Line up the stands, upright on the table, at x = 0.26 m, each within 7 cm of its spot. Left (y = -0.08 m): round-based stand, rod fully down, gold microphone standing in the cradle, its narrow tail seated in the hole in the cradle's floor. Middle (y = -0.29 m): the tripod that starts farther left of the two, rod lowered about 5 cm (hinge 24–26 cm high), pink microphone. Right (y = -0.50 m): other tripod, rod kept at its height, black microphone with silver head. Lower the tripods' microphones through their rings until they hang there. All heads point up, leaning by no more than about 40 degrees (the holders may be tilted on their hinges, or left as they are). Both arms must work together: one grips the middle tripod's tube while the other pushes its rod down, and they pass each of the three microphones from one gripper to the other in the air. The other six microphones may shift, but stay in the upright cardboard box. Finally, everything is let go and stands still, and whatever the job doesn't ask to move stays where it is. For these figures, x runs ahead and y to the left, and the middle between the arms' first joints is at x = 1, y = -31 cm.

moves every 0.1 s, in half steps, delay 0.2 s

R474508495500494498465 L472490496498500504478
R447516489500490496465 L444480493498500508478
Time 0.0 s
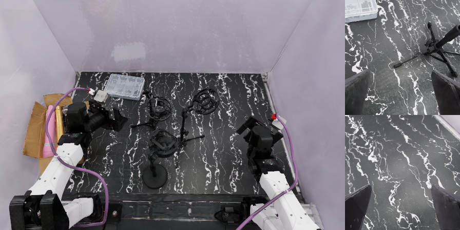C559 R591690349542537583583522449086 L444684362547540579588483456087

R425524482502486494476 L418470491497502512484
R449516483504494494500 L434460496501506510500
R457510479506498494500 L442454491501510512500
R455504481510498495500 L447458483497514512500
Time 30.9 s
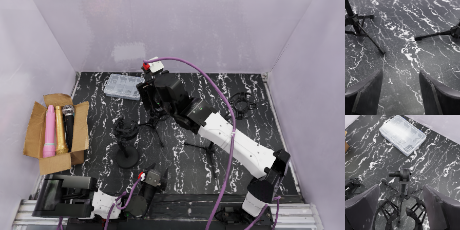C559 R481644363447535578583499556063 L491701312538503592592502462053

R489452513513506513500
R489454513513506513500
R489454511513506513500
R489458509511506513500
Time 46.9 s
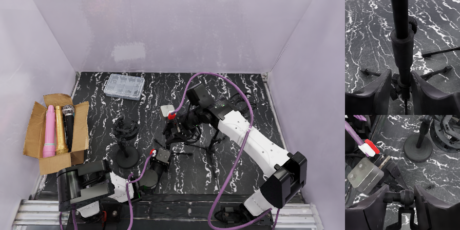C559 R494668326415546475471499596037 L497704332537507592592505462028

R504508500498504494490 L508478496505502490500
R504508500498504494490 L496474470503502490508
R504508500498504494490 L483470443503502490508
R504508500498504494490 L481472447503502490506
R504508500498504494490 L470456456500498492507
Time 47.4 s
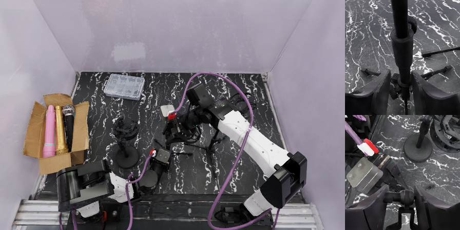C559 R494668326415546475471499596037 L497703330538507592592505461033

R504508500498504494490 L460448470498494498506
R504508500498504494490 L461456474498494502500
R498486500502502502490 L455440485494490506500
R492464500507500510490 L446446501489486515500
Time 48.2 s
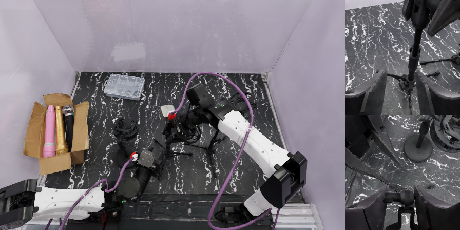C559 R494668326415546475472500596045 L487679322536502593593497464042

R498426506515498515506 L434476540477478519500
R501414510515498513505 L431468542475478513500
R497416512519498515500 L456482526482488507500
R503406518519502513500 L455488523478490507500
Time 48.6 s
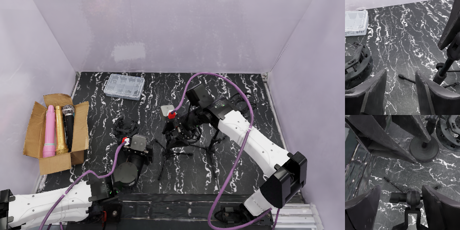C559 R495667324415546472472506596060 L477671330522510597598502478042

R513400521519506511500 L447494521474490504500
R521388525520508509500 L430478532472484502500
R519394523521514515517 L422472530470484498500
R517410517521520519517 L421484521466488500500
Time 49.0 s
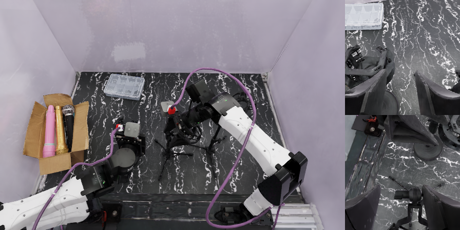C559 R496662324416547472473510596060 L468668335512520597599505487042

R513424513521524521512 L421496515464492500500
R509418513528530530500 L421506509462496500500
R501408518538532536500 L424510504462498500500
R497406524542536540500 L426514502462500500500
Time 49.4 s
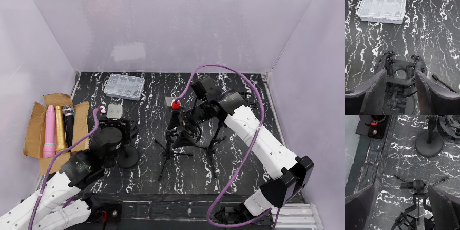C559 R500659323415546475481516597077 L453663341500533595600504498042

R492402530544536543500 L428514498464504500500
R488398533544536543500 L428514496466506500500
R486396531544536543500 L428514496468508498500
R486396533542528538500 L458508496476512499500
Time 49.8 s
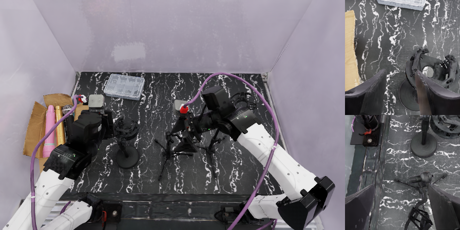C559 R502658321409541490495514599077 L437664342493547588600504506042

R486394527542528538500 L460506496480514497500
R489390525542530540500 L456506495482514497500
R491394518542534540500 L432502496482508497500
R493388518542528538500 L452496499488508499500
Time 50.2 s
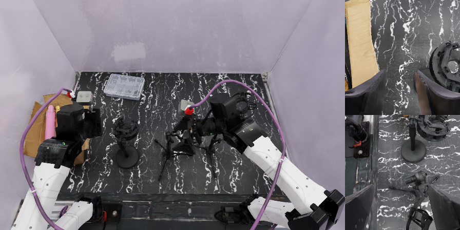C559 R502658322406535503508511599077 L426668342492560580600505506042

R493380520542530540500 L458498502488512499500
R495380522542532542500 L454502499488512499500
R499386518540536544500 L428502500488506499500
R499384518540530540500 L446498501492506498500
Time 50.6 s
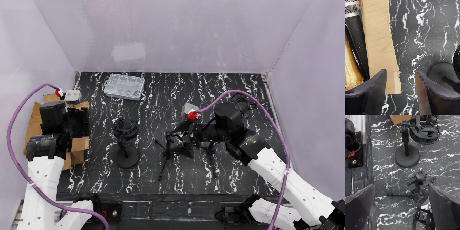C559 R502657321406530514517509598077 L417670342491566575600506507042

R501374520542532542500 L452498503492510498500
R503370518542534544500 L450496503494510498500
R505376512539538546500 L428498504492506500500
R507374514538532544500 L446498503496506500500
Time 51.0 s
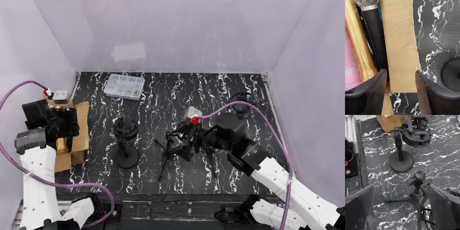C559 R502657321407524526528508596077 L405672341490571570599506508042

R509368517539534546500 L448500505496508500500
R511366519539536548500 L446500505498508500500
R513368513537540550500 L424500506498504500500
R513366511535532548500 L444498507
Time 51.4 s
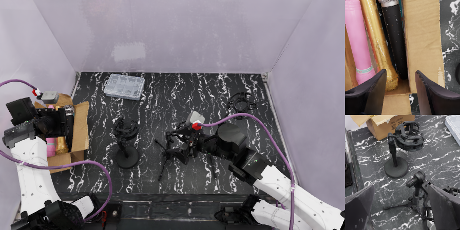C559 R501656320409518538540506592077 L393674340488575565599507509042

R519360515535536552500 L444498507500506500500
R521360517535538552500 L447494509502506502500
R521364511533536552500 L439494509502504502500
R522362509531534552500 L443498509500502500500
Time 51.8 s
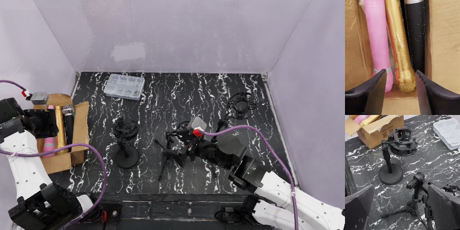C559 R501656319413511549550504587077 L382677340487577562599509510042

R527360514529530550500 L463494510
R529358510531538556500 L479486511506504500500
R532356504530546562500 L496484508506504498500
R534356498532552568500 L500484508508504498500
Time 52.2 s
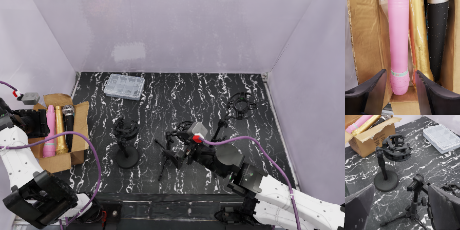C559 R500654319419505558558503581077 L374678340485579560599510511042

R540358508528546562500 L500484508506504498500
R547362521525538556500 L500484508506504498500
R553364519523542557500 L500484508506502498500
R550370509523546559500 L500486508506502496500
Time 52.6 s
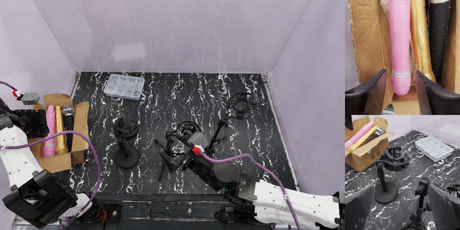C559 R499652316427493567567504574077 L373678340486579560599510510042

R546376501523550561500 L502494504
R550378501521544559500
R560380507516548563500 L504504500
R568384506514550565500
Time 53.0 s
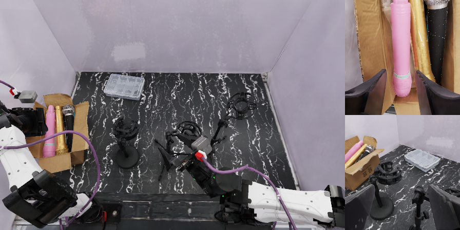C559 R499647316438481576577507564077 L373676341486577563599510510042

R568378500514544565500
R566394502511534557500
R570398506507524550500
R566404506503516546500
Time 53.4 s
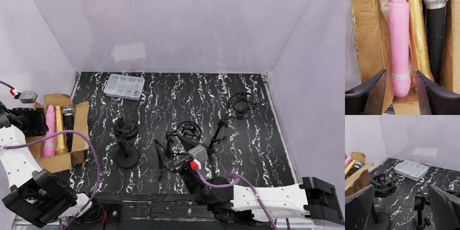C559 R498645316452472583585510552077 L373676341487577563599509509042

R554414503504512540500
R548420501504510536500
R542424498504506534500
R532436498502502530500
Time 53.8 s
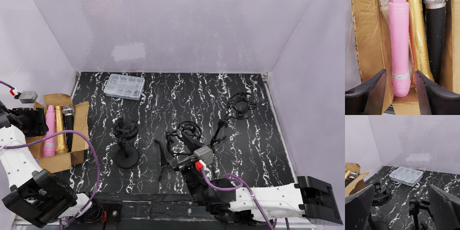C559 R502641317462467586588516545077 L373676341487577563599509509042

R520454497503500522500
R508478498501500512500
R496498500
R492508500
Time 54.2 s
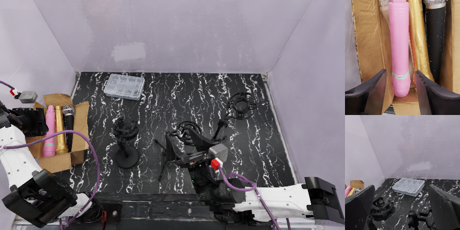C559 R508632317469461586586527543077 L373676341487577563599509509042

R490510499
R492508500
R494506500
R496504500
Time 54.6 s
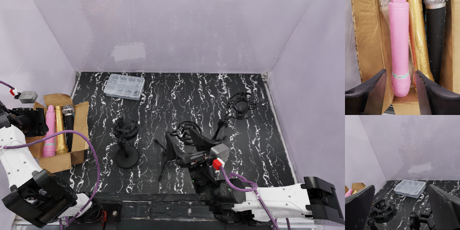C559 R507632317470460586586528543077 L373676341487577563599509509042

R496504500
R496504500
R496502500
R498502500
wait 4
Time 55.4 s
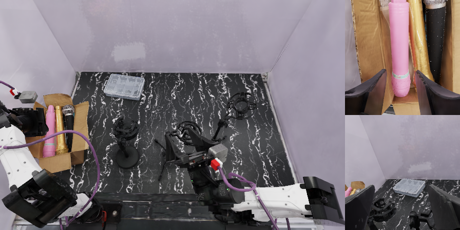C559 R507633317469461587586527543077 L373676341487577563599509509042

hold
L496520498484498499500
L494540498470496498500
L492556498456494495500
L496564494450492495500
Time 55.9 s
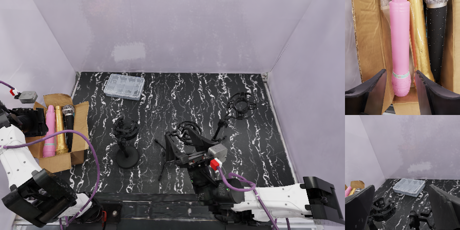C559 R507633317469461587586527543077 L373677341487578561599509510042

L495560488454492497500
L495554486462492498500
L495534484474494500500
L494528492484494501500
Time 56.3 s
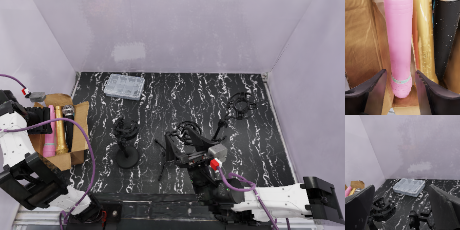C559 R507633317469461587586527543077 L372687343489590542599508509042

L496522498492496502500
L498522502
L498520504
L498524504
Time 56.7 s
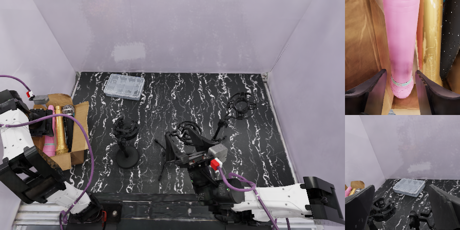C559 R507633317469461587586527543077 L371691342488593535599508510042

L500528504
L500532504
L500534504
L500534504
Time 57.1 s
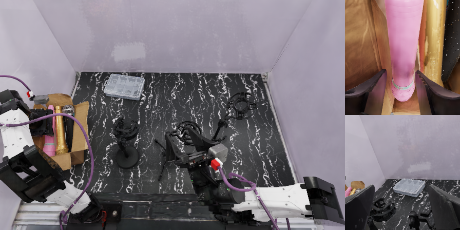C559 R507632317469461587586527543077 L371692343488593535599509511042

L500528502
L502522502
L502518500
L502516498
